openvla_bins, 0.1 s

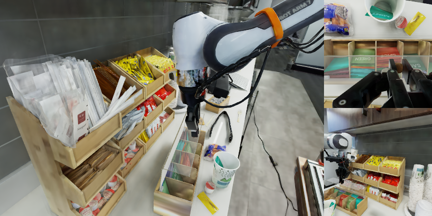R 109 79 602, 13 89 43, -32 45 -84, 16. Camera 559, 5 -88 -48

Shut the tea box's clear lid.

131 130 127 129 128 128 1
